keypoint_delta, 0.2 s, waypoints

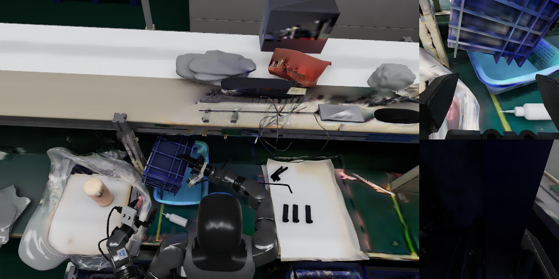R -92 857 460, -90 -28 33, 28 -96 -4, 16. L -216 930 289, 42 28 86, 91 -6 -42, 81. Camera 1081, 2 84 54, 100 -3 0

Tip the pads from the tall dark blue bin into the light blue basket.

R520552482557386508563426504 L499500501506500495499500501
